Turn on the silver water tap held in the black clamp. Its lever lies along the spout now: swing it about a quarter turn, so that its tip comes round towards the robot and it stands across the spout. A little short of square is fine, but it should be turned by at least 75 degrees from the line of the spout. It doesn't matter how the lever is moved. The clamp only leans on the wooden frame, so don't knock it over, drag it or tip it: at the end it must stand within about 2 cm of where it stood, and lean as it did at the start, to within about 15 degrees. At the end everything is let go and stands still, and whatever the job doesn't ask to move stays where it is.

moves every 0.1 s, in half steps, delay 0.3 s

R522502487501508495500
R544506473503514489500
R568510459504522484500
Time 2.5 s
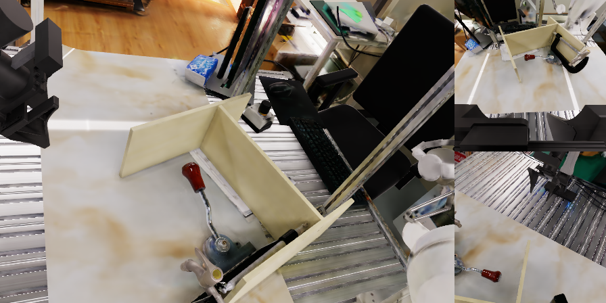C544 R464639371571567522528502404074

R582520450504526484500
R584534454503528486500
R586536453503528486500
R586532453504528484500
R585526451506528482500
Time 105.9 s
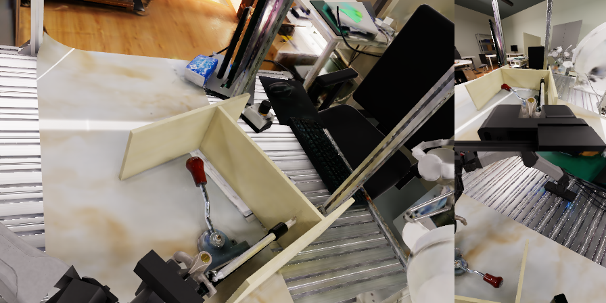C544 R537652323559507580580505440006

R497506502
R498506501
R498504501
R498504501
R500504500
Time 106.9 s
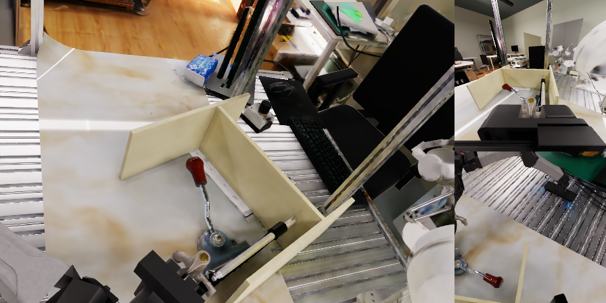C544 R536652323559507581580506441006

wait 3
R502502499501498497494
R503502498501496495494
R503502498500492493494
R506500499499492491494
R505498501498492489494
R506496506498492489494
R505494509498492489494
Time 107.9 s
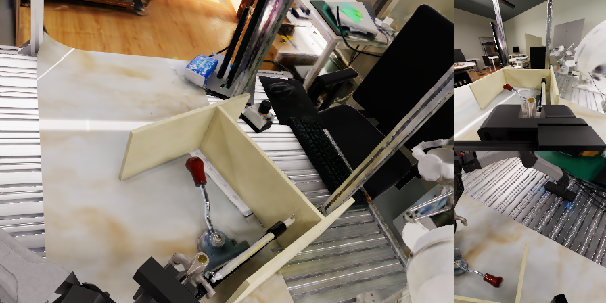C544 R536653322557505582582508443006

R505494509498492489494
R506494510498492489494
R504496511497494490494
R504498511497496490494
R506500513497496490494
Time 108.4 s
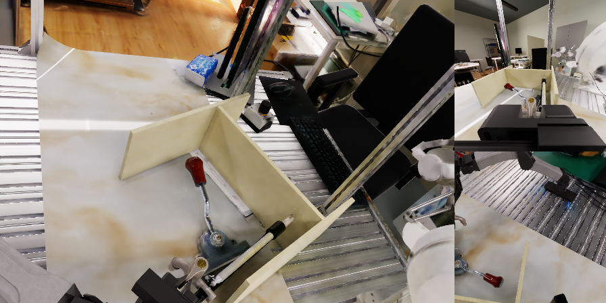C544 R536654321555503584583507445006

R504502511498496492494
R504506511498496492494
R504508511498498492494
R504508511498498492494
R504508511499498494494
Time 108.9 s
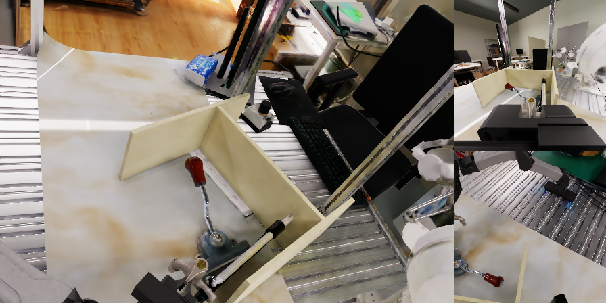C544 R536654320553502584584507446006

R504506511497498495494
R503506512497498495494
R503506512
R504506511
R504506511
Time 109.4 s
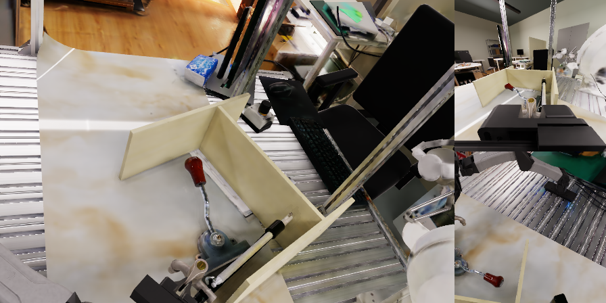C544 R536655320553501585585506447006

R504506511
R504504511
R504504511
R503502510
R505502509
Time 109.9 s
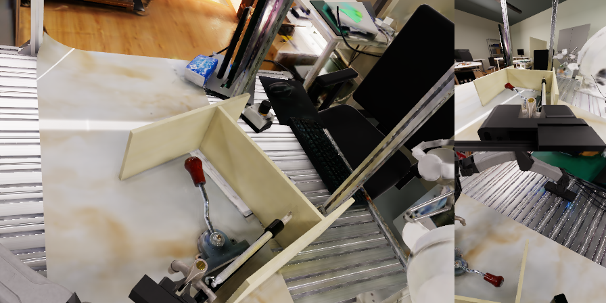C544 R536655320552501585585504448006

R504502507
R504500507
R504500502502504503494
R503500501502504503494
R501498497502504503494
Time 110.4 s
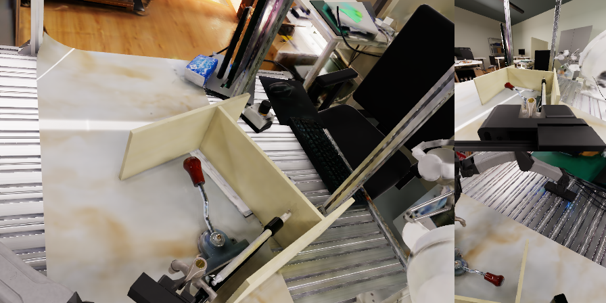C544 R536655321551501586586501449006

R502494496
R502494496
R502494496
R501494495
R501494497
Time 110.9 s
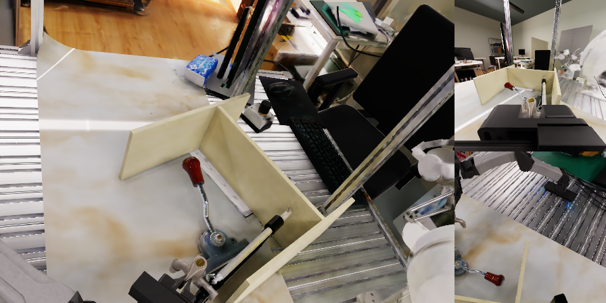C544 R536656322551501586586502449006

R501494497
R501498495501504502494
R502502492503506501494
R504506488505508504494
R508508486508510505494
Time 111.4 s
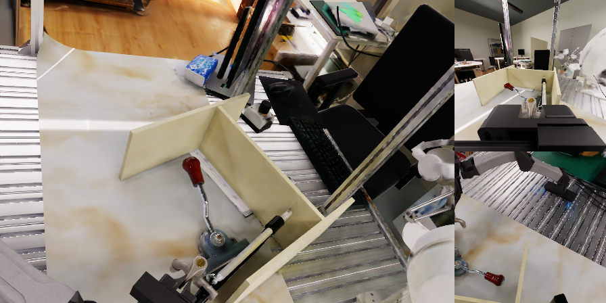C544 R537656322552501586586503448006

R511512479509512506494
R512516477510512505494
R512518477507510503494
R511524472505510501494
R512528469504512500494
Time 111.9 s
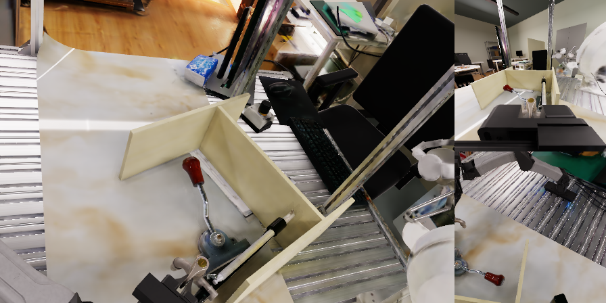C544 R537656322555500584583509446006

R511530468503514498494
R510530466503514498494
R510530466501516497494
R509530464502518499494
R509530464503522501494
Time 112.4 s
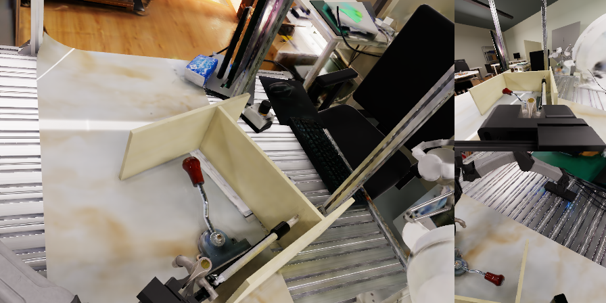C544 R538655322557498582581515443006

R509530464502522503494
R509530464503522505494
R509530464503522505494
R509530464503522505494
R509530464503520505494
